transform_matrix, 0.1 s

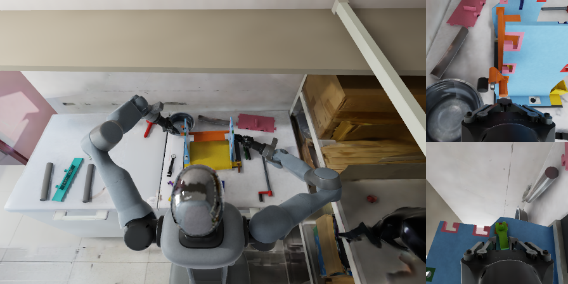R 586 -153 120, 47 88 6, 11 0 -99, 24. L 596 170 132, 2 -57 -82, -100 -4 0, 0. Camera -174 -43 1177, 56 1 -83, 1 -100 -1
right matrix: 0.878 0.113 0.466 0.586 -0.469 0.003 0.883 -0.153 0.098 -0.994 0.056 0.120; gripper: 0.024
left matrix: 0.031 -0.999 0.020 0.596 -0.822 -0.037 -0.568 0.170 0.568 0.001 -0.823 0.132; gripper: 0.000

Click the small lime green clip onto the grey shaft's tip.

right matrix: 0.879 0.114 0.464 0.580 -0.467 0.002 0.884 -0.161 0.100 -0.994 0.055 0.119; gripper: 0.027
left matrix: 0.033 -0.999 0.032 0.598 -0.824 -0.046 -0.565 0.179 0.565 -0.008 -0.825 0.136
